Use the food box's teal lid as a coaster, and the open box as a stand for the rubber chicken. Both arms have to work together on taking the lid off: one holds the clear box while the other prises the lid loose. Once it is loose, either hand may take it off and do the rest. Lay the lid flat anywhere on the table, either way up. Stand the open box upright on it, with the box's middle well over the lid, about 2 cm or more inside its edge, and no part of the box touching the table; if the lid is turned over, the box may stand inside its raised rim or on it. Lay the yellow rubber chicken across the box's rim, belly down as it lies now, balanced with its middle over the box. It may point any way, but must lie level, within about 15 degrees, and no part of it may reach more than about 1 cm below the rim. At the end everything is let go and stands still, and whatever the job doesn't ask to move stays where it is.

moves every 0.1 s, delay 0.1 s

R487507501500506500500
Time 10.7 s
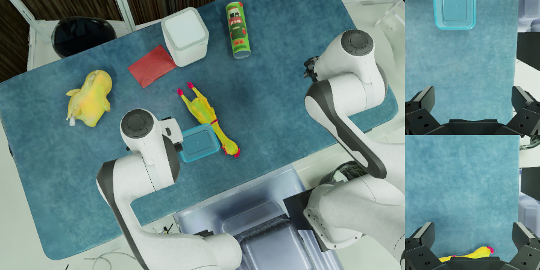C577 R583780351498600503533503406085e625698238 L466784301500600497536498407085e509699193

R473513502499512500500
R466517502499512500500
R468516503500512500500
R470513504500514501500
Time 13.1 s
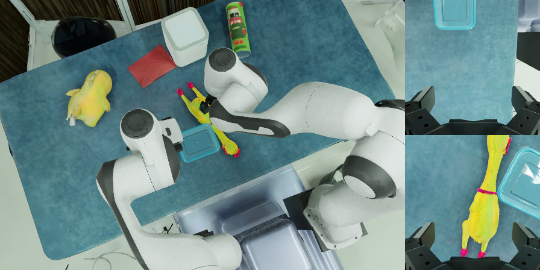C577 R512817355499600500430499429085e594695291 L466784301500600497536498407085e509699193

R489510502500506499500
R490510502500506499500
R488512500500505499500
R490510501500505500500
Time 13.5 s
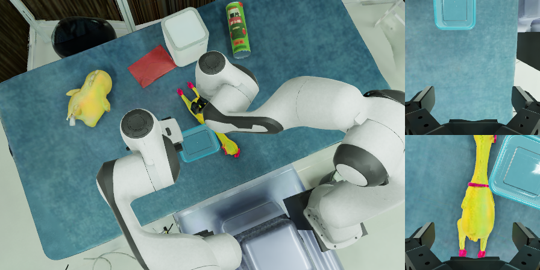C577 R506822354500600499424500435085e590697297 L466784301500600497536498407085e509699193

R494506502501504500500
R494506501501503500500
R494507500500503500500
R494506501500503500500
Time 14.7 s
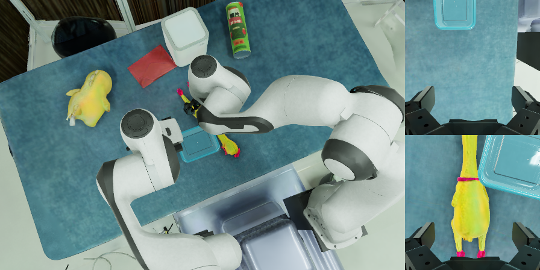C577 R502826355500600500418500442085e585700301 L466784301500600497536498407085e509699193

R501515500500501500500
R504530500
R505538500501502500500
R504535501
R502527501e483509503
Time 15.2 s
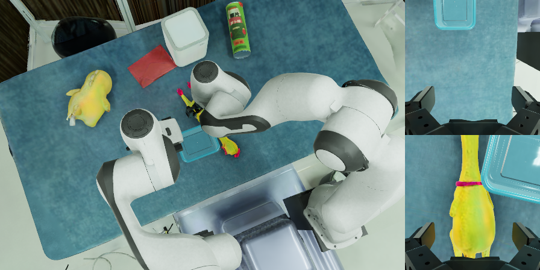C577 R503838354500600499417500444085e582704305 L466784301500600497536498407085e509699193

R502524500e482508499
R501520499
R501515500
R502513503
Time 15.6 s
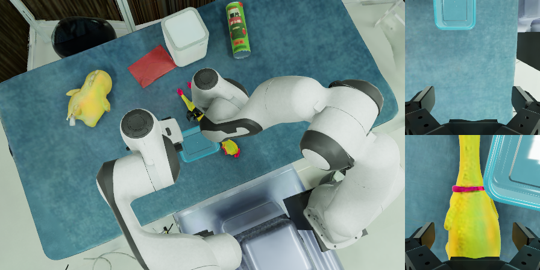C577 R504848354500600500417500444085e575708306 L466784301500600497536498407085e509699193

R500511502e487505496
R499509500e486504492
R498505499
R500505500
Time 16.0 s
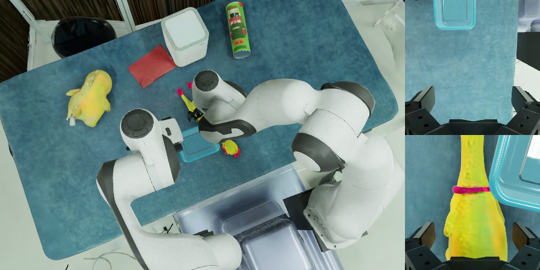C577 R503852354500600500417500444085e572709306 L466784301500600497536498407085e509699193

R502507503
R501508501e490504495
R499506500e489503492
R498502500
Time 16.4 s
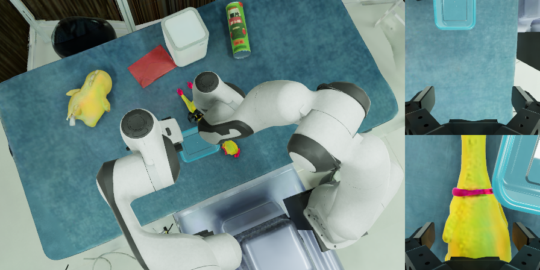C577 R504855355500600500417500444085e570710306 L466784301500600497536498407085e509699193

hold
R502500502
hold
hold
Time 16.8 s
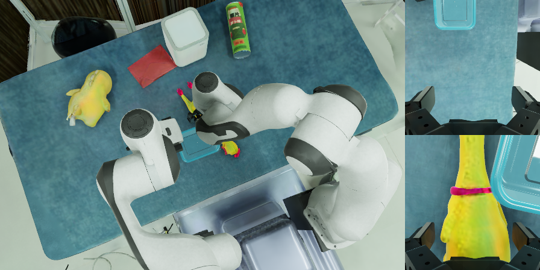C577 R504855355500600500417500444085e569711304 L466784301500600497536498407085e509699193

hold
R501500499499501500460
R500500499500501500460
R500500500500500500460
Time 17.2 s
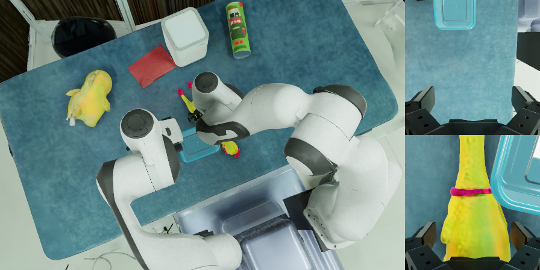C577 R504855355500600500417500445073e569711304 L466784301500600497536498407085e509699193

R500500500500500500460
R501500500500500500461
R501500500500500500470
R501501500500500500471
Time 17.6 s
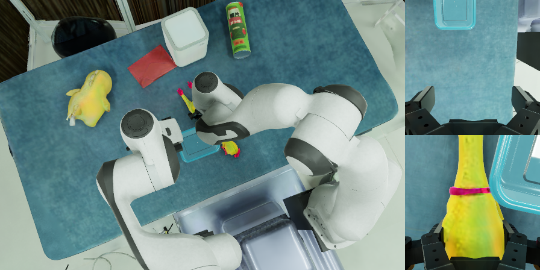C577 R504855355500600500417500444054e569711304 L466784301500600497536498407085e509699193

R501501500500500500471
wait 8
R507495504
R513491508
R524487514
R528485516
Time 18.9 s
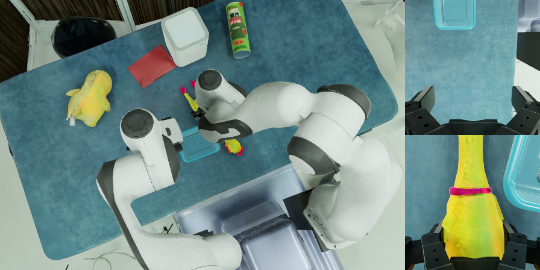C577 R510853358500600500417500444054e572709304 L466784301500600497536498407085e509699193

R523486512
R523491512500496500490e509492495
R525495514500492500490e508495498
R527497516500492500490
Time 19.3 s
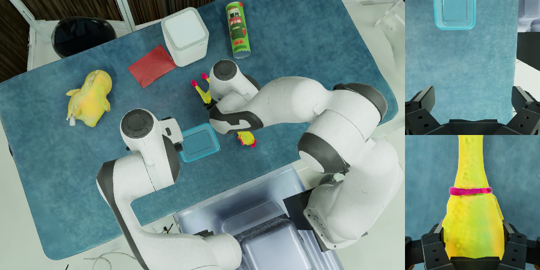C577 R519850363501600500419501441054e577706304 L466784301500600497536498407085e509699193

R528495517500492501490
R527496516500491501490
R524497514500491501490
R514498509500495500490
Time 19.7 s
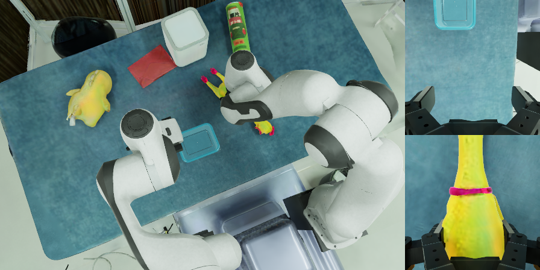C577 R532850370501600500427500431054e581705306 L466784301500600497536498407085e509699193

R508500506500496500490
R508502506500496500490
R511504508500496501490
R509504508500497501490
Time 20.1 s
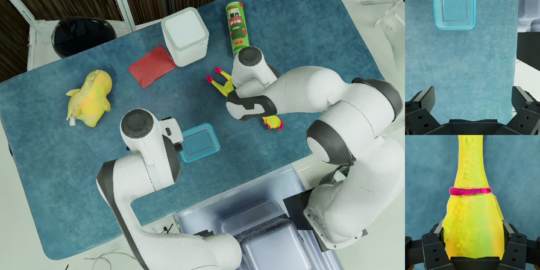C577 R537851373501600499432500427054e582705308 L466784301500600497536498407085e509699193

R504502504500498501490
hold
R499501502
R500503502501499500490
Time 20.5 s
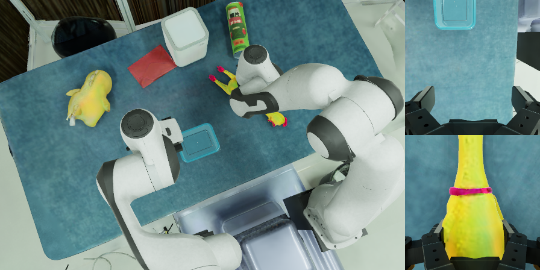C577 R540852374500600499434500425054e583706309 L466784301500600497536498407085e509699193

R501505502
R501505503500499500490
R500503503
R498500503500499501531
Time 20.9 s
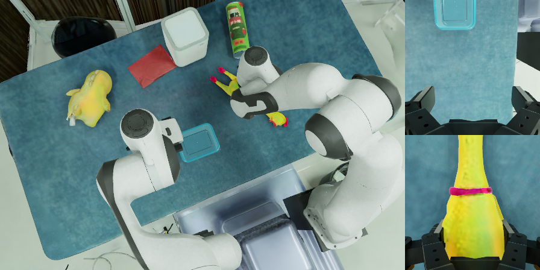C577 R541855375501600499435500424054e582706311 L466784301500600497536498407085e509699193

R498499502500500501531
R498499502501500501531
R497499501501500500523
R497499500500500500515
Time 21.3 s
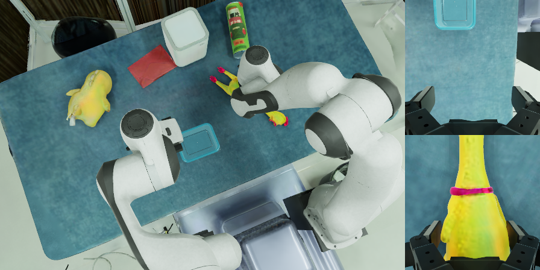C577 R541855375500600500435500424079e583707311 L466784301500600497536498407085e509699193

R499499500500500500506
R500499502
hold
hold
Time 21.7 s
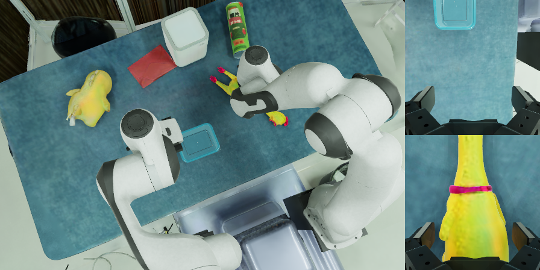C577 R540855375500600500435500424085e583706310 L466784301500600497536498407085e509699193

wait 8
R500487500 L507504500497507503460
R500475500 L514508501494514506460
R501463498 L518511502493516507460
R503462498 L515510503493515507460
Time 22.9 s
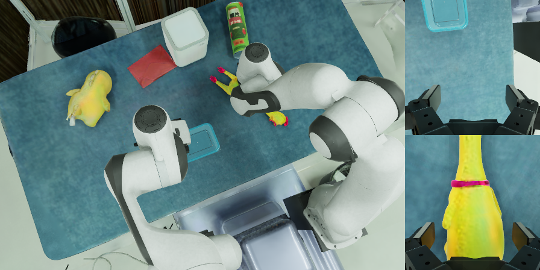C577 R540848376499600500436500424085e585704308 L469786301493600492524494403068e509699194

R502477498 L507506501496509504463
R501487494496508500500 L511507501496510505472
R499491490492515501500 L513508501495515506481
R496487488490517502500 L518511502493517507490
